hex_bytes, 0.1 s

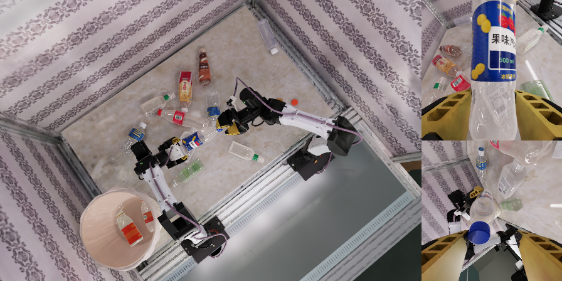R 50 1163 229, -80 44 -42, 53 83 -14, 69. L -122 1230 166, 65 58 49, 47 20 -86, 54. Camera 1368, 0 99 16, 100 0 0

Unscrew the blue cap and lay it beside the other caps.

7FF7FA7FC8008008003FE800800800800800800DD4
